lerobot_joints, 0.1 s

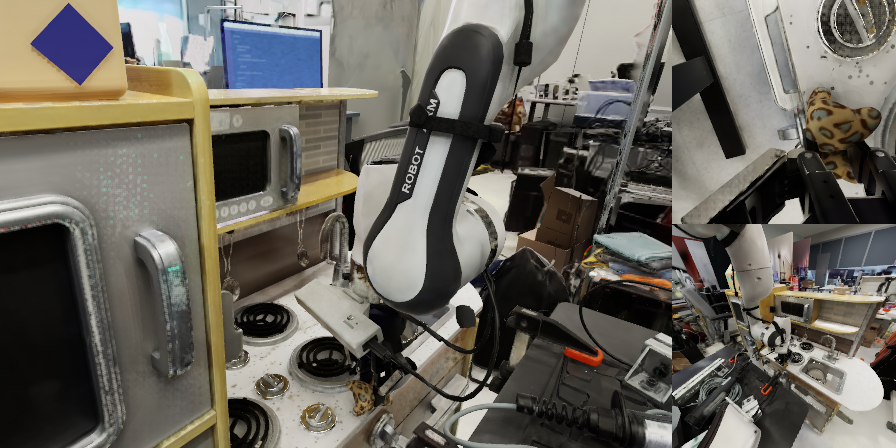R joints -2 52 0 -121 -4 173 104, 513 -15 88, 0 0 -100, 98 -22 0, 26. Camera 236 404 530, 61 -71 -35, -74 -67 5
{"j1.pos": -2.3, "j2.pos": 52.4, "j3.pos": -0.3, "j4.pos": -120.9, "j5.pos": -3.8, "j6.pos": 173.5, "j7.pos": 103.7, "grip.pos": 30}

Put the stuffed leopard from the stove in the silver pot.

{"j1.pos": -1.9, "j2.pos": 52.4, "j3.pos": -0.5, "j4.pos": -120.9, "j5.pos": -3.7, "j6.pos": 173.5, "j7.pos": 103.7, "grip.pos": 0}
